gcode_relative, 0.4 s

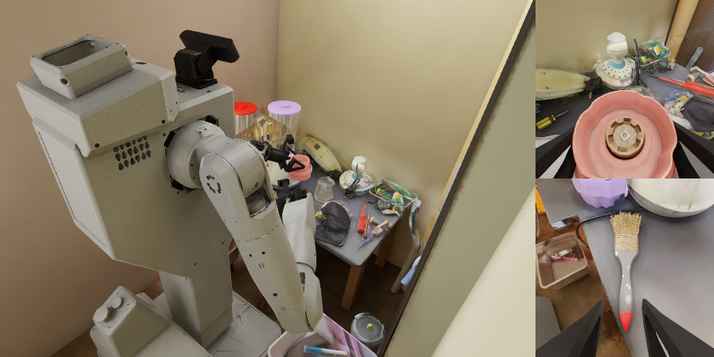R 477 5 53, 35 62 -70, 87 -49 0, 42. L 640 44 183, 71 -59 -38, -64 -77 0, 83. Camera -423 -666 964, 63 53 -56, 64 -77 0

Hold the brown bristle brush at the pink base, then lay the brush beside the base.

T1 G91 G1 X12.4 Y12.9 Z-17.6 A0.1 B-0.1 C0.1 S42.4
T2 G91 G1 X-0.2 Y0.2 Z1.5 A0.0 B-0.3 C0.2 S42.0
